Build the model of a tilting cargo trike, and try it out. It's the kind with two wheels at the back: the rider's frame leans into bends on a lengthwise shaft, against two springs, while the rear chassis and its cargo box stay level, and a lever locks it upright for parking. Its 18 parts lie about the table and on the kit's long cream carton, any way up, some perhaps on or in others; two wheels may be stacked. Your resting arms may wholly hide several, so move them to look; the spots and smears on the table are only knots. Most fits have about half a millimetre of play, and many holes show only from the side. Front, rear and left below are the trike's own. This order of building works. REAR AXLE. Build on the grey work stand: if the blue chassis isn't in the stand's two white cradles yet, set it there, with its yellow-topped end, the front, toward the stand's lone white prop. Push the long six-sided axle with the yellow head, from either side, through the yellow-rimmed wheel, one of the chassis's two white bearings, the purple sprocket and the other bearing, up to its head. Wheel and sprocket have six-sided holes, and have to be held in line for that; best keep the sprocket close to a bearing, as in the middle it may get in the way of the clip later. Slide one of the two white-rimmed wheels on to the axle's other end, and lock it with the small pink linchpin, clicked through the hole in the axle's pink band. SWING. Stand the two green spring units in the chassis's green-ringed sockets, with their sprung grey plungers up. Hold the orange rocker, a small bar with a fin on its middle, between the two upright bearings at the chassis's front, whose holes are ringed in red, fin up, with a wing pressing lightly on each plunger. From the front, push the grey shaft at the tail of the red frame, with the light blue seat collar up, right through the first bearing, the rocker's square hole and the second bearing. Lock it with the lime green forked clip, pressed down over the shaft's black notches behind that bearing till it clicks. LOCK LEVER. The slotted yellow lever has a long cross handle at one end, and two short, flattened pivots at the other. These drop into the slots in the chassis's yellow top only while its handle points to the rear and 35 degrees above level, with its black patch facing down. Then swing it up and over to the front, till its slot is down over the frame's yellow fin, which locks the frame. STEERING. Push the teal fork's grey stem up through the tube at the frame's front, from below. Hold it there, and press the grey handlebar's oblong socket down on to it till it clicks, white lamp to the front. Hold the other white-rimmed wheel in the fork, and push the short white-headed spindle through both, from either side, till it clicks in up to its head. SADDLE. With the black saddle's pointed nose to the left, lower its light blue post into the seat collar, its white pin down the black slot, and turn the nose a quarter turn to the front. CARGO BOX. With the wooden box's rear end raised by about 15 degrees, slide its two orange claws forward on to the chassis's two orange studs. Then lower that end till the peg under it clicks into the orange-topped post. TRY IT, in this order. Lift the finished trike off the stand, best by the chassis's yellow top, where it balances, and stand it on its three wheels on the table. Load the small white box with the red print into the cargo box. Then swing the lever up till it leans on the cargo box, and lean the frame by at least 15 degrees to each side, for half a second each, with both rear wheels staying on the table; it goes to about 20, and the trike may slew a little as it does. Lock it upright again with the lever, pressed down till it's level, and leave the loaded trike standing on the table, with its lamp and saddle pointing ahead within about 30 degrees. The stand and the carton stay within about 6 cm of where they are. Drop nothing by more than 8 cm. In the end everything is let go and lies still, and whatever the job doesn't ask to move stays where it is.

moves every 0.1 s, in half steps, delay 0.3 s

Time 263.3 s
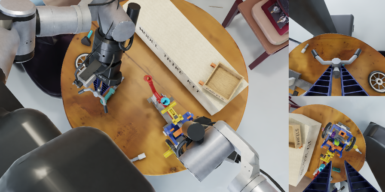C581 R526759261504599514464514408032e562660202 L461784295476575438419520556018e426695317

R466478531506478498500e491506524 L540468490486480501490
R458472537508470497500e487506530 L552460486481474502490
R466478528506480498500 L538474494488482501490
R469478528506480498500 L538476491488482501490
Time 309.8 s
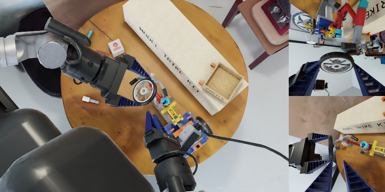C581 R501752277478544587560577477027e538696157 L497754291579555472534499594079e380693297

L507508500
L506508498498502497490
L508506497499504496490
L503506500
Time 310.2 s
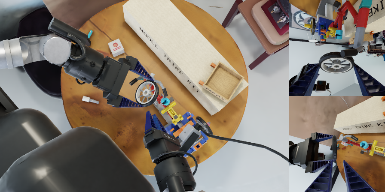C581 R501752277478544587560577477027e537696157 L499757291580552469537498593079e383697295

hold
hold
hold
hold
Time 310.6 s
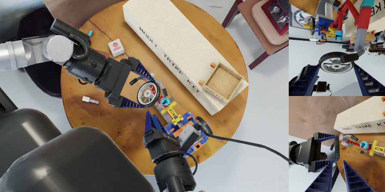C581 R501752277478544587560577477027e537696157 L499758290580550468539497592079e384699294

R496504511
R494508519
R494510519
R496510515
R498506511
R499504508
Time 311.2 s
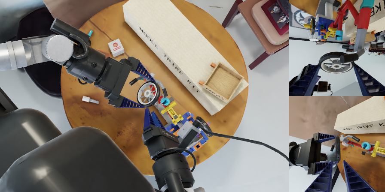C581 R500753279478543587560577477027e537698159 L499758290580550468539498592079e384699294

R497506510
R497506510
R499506508
R498506507
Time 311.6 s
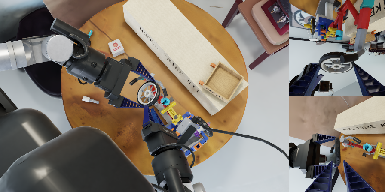C581 R499754282478543587560577477027e536699161 L499758290580550468539498592079e384699294

R498504504500498500473
R498502501500498500473
R500500500500500500486
R500498500500500500489
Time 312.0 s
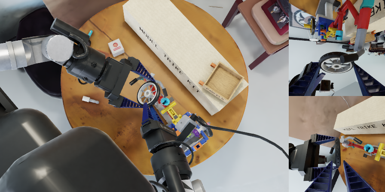C581 R499755283478543587560577477014e536700163 L499758290580550468539498592079e384699294

R500500500500500500489
R500498500500500500489
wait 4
L500500500500500500514
L500500500500500500509
L500500500500500500507
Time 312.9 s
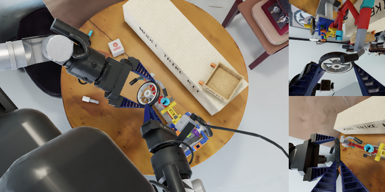C581 R499756283478543587560577477012e536700163 L499758290580550467539498592079e384699294

hold
hold
hold
L491494504
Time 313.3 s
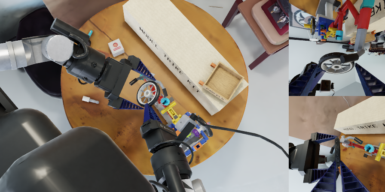C581 R499755283477543587560577477012e536700163 L499758290580550467539498592088e384698294

L483490508
L482490509
L485490506
L488492504
L488494504
L490494503
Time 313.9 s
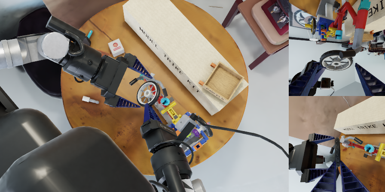C581 R499755283477543587560577477012e536700163 L497756292580550468538498592088e382697294

L490494503
L490492503
L492494503
L496498501
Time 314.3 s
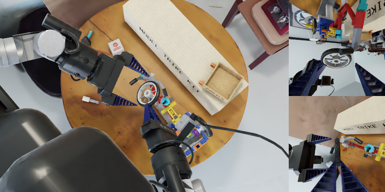C581 R499755283477543587560577477012e536700163 L494755292580550468538498592088e380696294

hold
hold
hold
hold
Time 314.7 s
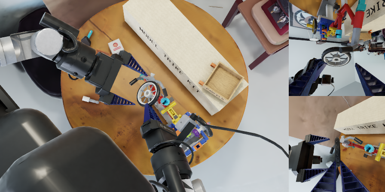C581 R499755283477543587560577477012e536700163 L493755293580550468539498592088e379694294

R498494501492500496490 L475508504503498508500
R496486501484500492490 L451518505505496516500
R489470508483498490490 L436526505507496520460
R488470507482500489490 L434526505507496520460
R489470508482500489490 L434526505506496521460
R488472507482500489490 L436530505507496520475
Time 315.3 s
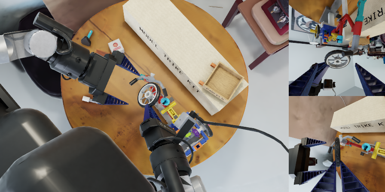C581 R499754283480554582564571469012e537700166 L485758294576558471537498593074e375690294

R490472507483500488490 L439536506507496520487
R489474506483500488490 L441538505507496520500
R489478506482502486490 L445544504506496518500
R488482507482502486490 L448550501504496515500
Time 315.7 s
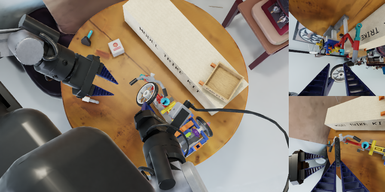C581 R497751283485566574568561460012e538702174 L473764295568569476534499594032e370683294

R488486507483500488490 L450554503504496515500
R489496506482500486490 L454558502504496515500
R492506503481502484490 L460562503504496515500
R490510503481502484490e473504563 L462562503504496512500
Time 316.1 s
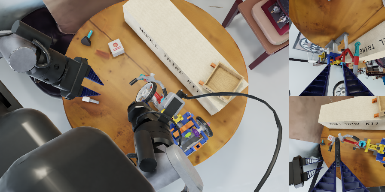C581 R496747284494576564573548451012e537703188 L462773296560578481532499595030e368680293

R492522503484500482490e473502558 L464560505504496512500
R494534505486500481490 L461564504504498512500
R496540501483500480490 L464562502503498510500
R492550503491496482490 L464562502502496513500
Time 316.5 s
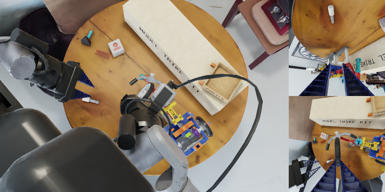C581 R494749285504585552577530444012e532704202 L452787297551585486529499596030e368684290

R494564505500492480490 L462564503504496512500
R493572498500492480490e490500510 L464562502504496512500
R492572499506488488490e501502494 L468564501503496510500
R494570505514484495490 L478564501502498509500
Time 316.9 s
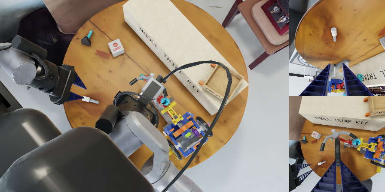C581 R493758286514587547581517444012e528704209 L446798298545588488528498596030e371688288

R495574496513484498490 L478566501503498510500
R492574496513484500490 L488538501502498506500
R493574498511484502490 L496512498
R498566497511486502490
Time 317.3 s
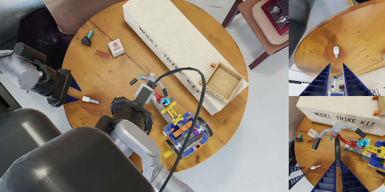C581 R492772287516582555587515452012e528705206 L440811298539592491526498596030e374694286

R498546497508492501490
R500538500506494501490
R498532507506492501490
R499528506503492500490
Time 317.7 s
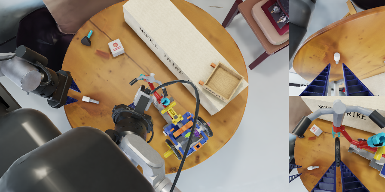C581 R490786287508577564591521464012e528707200 L439814298537593492526498597030e376696286

R498522507503494500490
R498518507506496501490e488508491
R498514504e488508491
R498514501501498502490
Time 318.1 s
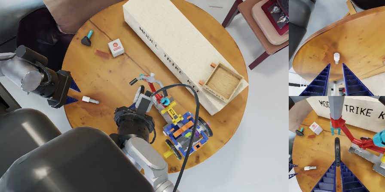C581 R490792289504574567592523469012e527708199 L439814298537592492526498597030e376696286

R498508507
R501510504502496499490
R496508505
R498508504503496500490
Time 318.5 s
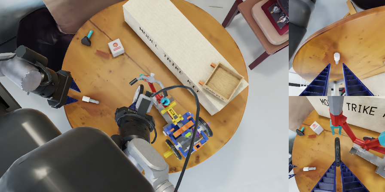C581 R490794290503573568592524471012e526709198 L439814298537592492526498597030e376696286

R497504502
hold
hold
hold
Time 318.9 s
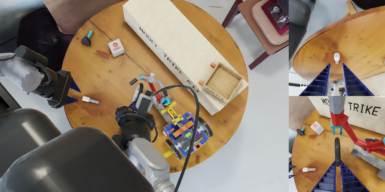C581 R490796291501572569593525473012e525709199 L439814298537592492526498597030e376696286

hold
L507516500503502500494
L513528498504502499494
L513528498504502499500
L507522500
L507518500504500499500
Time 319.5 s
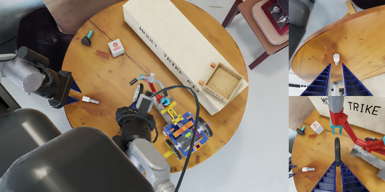C581 R490796290501572569593525473012e525709199 L440816298537592493526497596026e377697285

L504512499
L502510496
L503510500
L504510499
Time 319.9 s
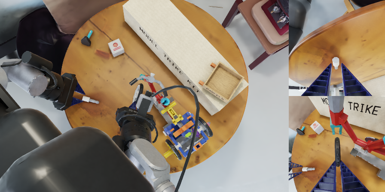C581 R490796290501572569593525473012e525709199 L442820298538592495527494596024e381701284

L504510502
L503506500
L502506499
L502506499
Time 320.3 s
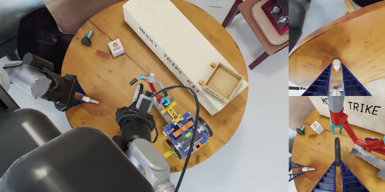C581 R490796290501572569593525473012e525709198 L443822298538592495527494596024e382702284

L503504500500500500476
L501502502500500500476
L500500500500500500485
L497500500500500500485
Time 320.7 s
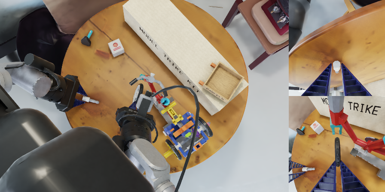C581 R490796290501572569593525473012e525709198 L443823298538592495527494596016e384703284

L497500500500500500485
hold
hold
hold
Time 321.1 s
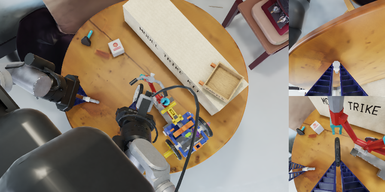C581 R490796290501572569593525473012e525709198 L443823298538592495527494596016e384703284

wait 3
R502498506503502498490
R502498513508504497490
R504500519513504498490
R507500522515504496490
R508502521512504496490
R505498524513504498490
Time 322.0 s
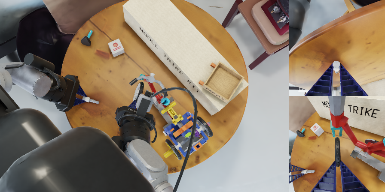C581 R490795293503568574593525474012e523710197 L443823298538592495527494596016e384703284

R508500521512504496490
R508502521510504497490
R508500521509504498490
R508500517
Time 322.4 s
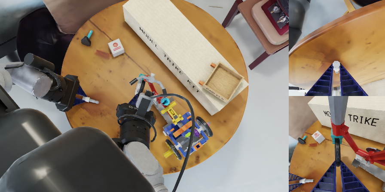C581 R492795297507560580593524474012e517712196 L443823298538592495527494596016e384703284

R505498514504502499490
R503496510
R503500508
R504498512
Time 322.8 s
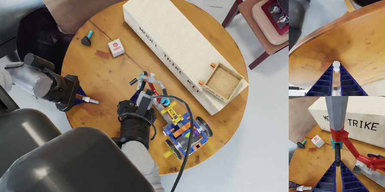C581 R493795301508556582593525474012e514713197 L443823298538592495527494596016e384703284

R505496514504502499490
R505496514
R503502508
R502498506
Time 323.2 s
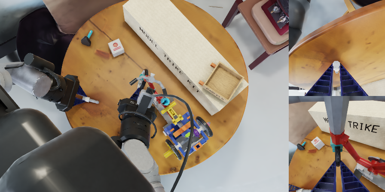C581 R494795303509554583593525474012e513713198 L443823298538592495527494596016e384703284

R501496504
R501496504
R502498503
R502498503
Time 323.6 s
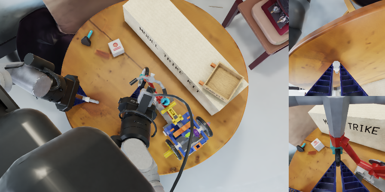C581 R494795303509554583593525473012e512713198 L443823298538592495527494596016e383703284

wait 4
L505474504498500501490
L509448506
L542432523490500507490
L569430535480498513490
L595428556481498512490
L591434554481498514490
L590438553479498516490
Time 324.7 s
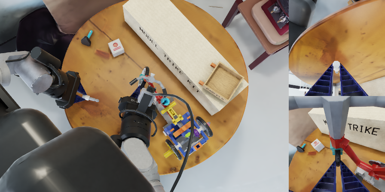C581 R494795304510554583593525473012e512713198 L449812301531594487525505597016e384700289

L589440558479498516490
L570458543486498511490
L550476523492498503490
L529490506494500505490
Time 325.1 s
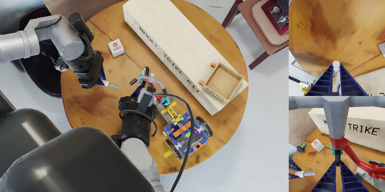C581 R494795304510554584593525473012e512713198 L466799311520594472522524595016e397701302

L525490506495500504490
L524490505
L515494504497500502490
L516496501
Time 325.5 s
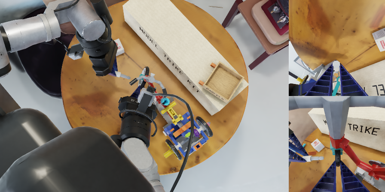C581 R494795304510554584593525473012e512713198 L473796314517593468520528594016e407701308

L514496502497500502490
L512496499
L513494500
L512496499498500501490
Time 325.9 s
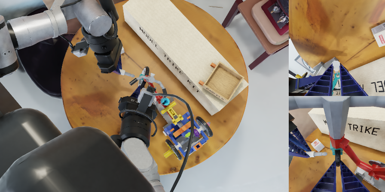C581 R494795304510554584593525473012e512713198 L476795315516593466519530593016e411701310

L507498500
L506498498
L503500498
L503500498
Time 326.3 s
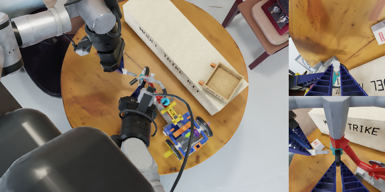C581 R494795304510554584593525473012e512713198 L478794316515593466519531593016e413701310

L502500496
L503498498
hold
hold
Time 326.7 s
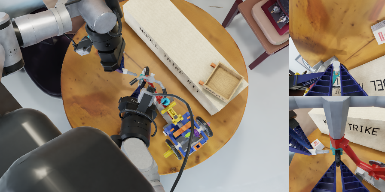C581 R494795304510554584593525473012e512713198 L478794316515593466519531593016e415701310

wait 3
L506502498493498500490
L510502497488498501490
L513504500494498502490
L513504500
L513506498
L513506498
L515506496
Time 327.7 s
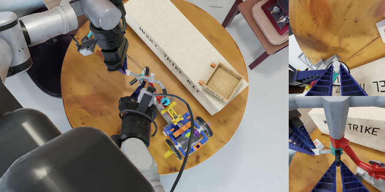C581 R494795304510554584593525473012e512713198 L480794315515591461518536591016e418701311

L515504496
L516504495
L518504494
L516504495
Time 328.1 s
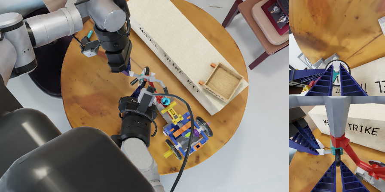C581 R494795304510554583593525473012e512713198 L483795314515591461518536591016e421702310

L515504496
L512504496
L510504497
L510504497
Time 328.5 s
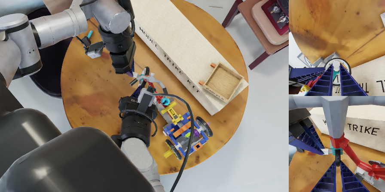C581 R494795304510554583593525473012e512713198 L486796313515591461518536592016e424702310

L510504497
L506502498
hold
hold
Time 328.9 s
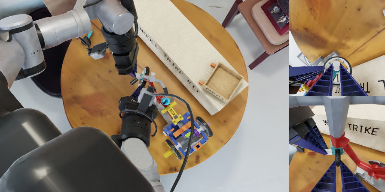C581 R494795304510554583593525473012e512713198 L488797312515591461518536591016e426702310

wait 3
R498500501500500500514
R498500501500500500510
R500500500500500500507
R503502498
R503502498
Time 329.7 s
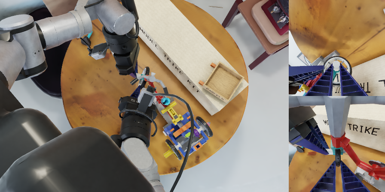C581 R494795304509554584593525473021e512713198 L488797312515591461518536592016e427702309

hold
R502494489
R500486480
R493478468
R491472462
R489468453
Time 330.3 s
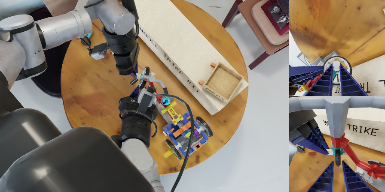C581 R494794302510554584593524473021e513713197 L488797312515591461518536592016e427702309

R489464448
R490478467
R493492490
hold
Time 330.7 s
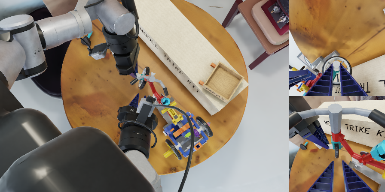C581 R494788294510554584593524473021e518713189 L488797312515591461518536592016e427702309

hold
hold
L500500497502486496490
L500502493505470494490
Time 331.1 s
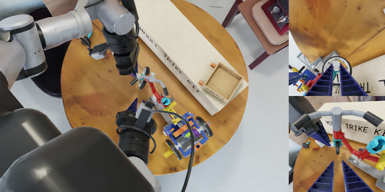C581 R493786292510554584593525473021e520713186 L488797312515591461518536592016e424703309

L499502488506466491490
L500500490507468490490
L500500490507468490490
L500500490507468490490
L500500490507466490490
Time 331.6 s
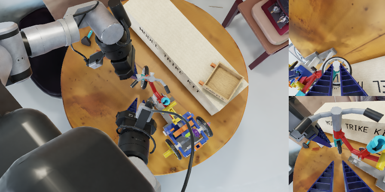C581 R493786291510554584593525473021e520713186 L489797311526591469500532595016e416705305

L500500490507466490490
L501500492507468490490
L501500492506468491490
L501500492506466491490
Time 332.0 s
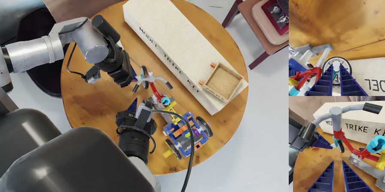C581 R493786291510554584593525473021e520713186 L489798310539591482478528594016e405708296

L501500492506466491490
L499500496504480495490
hold
hold
